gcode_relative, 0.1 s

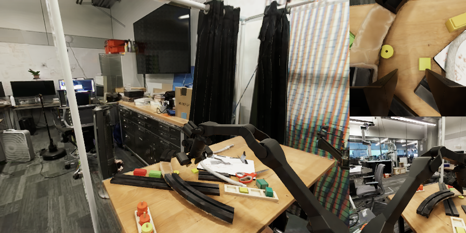R 564 -35 67, 42 -11 -90, -23 -97 1, 47. Camera 29 552 519, 72 -64 -24, -67 -75 -1

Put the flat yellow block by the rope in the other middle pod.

G91 G1 X-1.5 Y-8.3 Z-0.7 A0.7 B0.3 C-0.3 S47.3
